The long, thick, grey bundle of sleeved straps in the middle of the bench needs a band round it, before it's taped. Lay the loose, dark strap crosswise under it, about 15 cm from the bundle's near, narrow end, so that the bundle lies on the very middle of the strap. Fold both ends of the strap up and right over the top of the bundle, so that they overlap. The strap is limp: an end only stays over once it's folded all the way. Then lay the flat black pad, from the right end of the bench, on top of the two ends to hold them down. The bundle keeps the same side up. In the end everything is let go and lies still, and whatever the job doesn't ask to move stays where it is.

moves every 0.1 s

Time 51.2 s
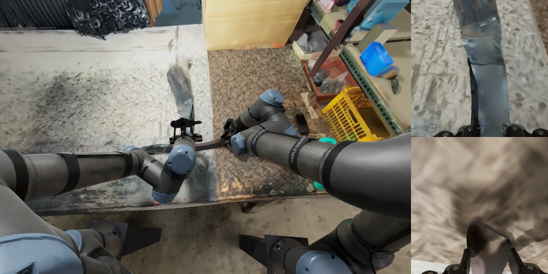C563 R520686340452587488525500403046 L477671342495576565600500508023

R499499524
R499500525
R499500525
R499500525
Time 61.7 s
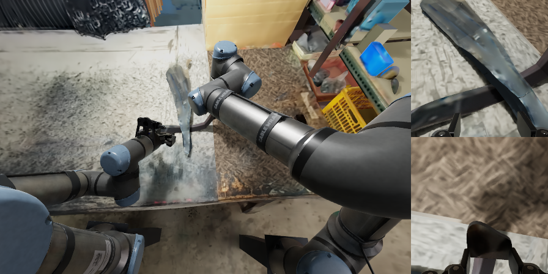C563 R508665366494600493525494403046 L455666343527570566594495466065

R482483498502500488490 L483503502502511498500
R484486498502500490490 L485503501502509499500
R484488498502500490490 L485503501502509499500
R483489497502500490490 L485503501502509499500
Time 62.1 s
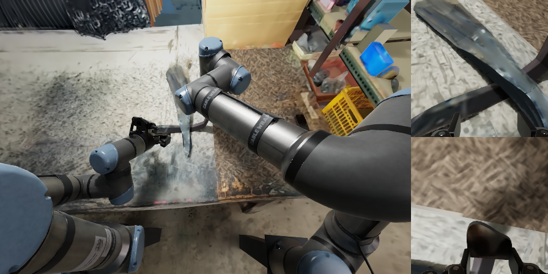C563 R504662365504600494524493403046 L451666344534568565591495458065

R481490497502500489490 L484503502501510499500
R480490497502500489490 L483504502501511498500
R479490497502500488490 L483504502501511498500
R481491498502500489490 L485503501501510498500
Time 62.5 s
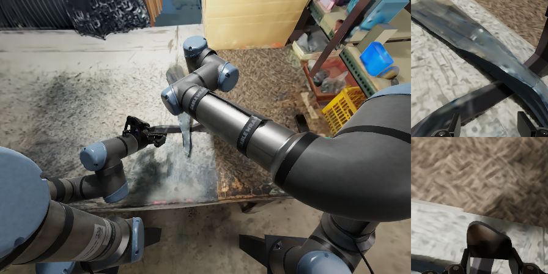C563 R499659365513599496524493403046 L447667344540567563587495450065

R480492497502500489490 L485503501502510498500
R479494497502500489490 L485502501502510499500
R478494497502500489490 L485502501502510499500
R477495497502500489490 L484502502502510499500
